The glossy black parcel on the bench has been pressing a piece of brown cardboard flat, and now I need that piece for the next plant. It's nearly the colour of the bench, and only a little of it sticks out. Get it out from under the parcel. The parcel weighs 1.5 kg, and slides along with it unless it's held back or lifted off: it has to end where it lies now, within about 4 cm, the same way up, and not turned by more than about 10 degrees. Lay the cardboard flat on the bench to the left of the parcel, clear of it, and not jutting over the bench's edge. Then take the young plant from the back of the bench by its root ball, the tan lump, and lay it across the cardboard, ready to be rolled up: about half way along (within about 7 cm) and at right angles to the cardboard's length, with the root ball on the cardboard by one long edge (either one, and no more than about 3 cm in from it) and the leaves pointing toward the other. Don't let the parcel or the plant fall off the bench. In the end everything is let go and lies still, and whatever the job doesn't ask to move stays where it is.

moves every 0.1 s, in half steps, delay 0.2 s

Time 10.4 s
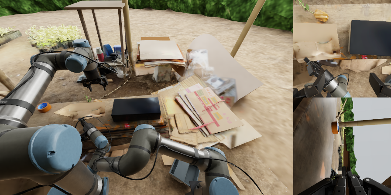C546 R370700386423508563499401510005 L422639401500600500599500511087

R501536512474500498495
R501534512478500498495
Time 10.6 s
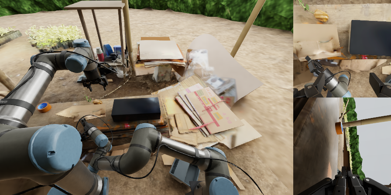C546 R370704387423513562498402519005 L422639401500600500599500511087

R501530514486500499495
R501528514
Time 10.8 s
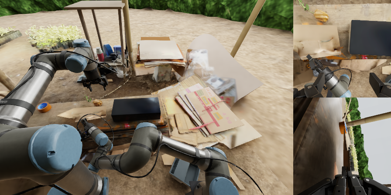C546 R370707388423519561498404527005 L422639401500600500599500511087

R502530506490500499495
R500532500480500499495
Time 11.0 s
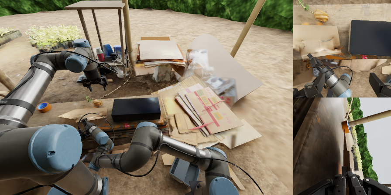C546 R370710389423521560498405531005 L422639401500600500599500511087

R502528496470500498514
R502520500468500498505
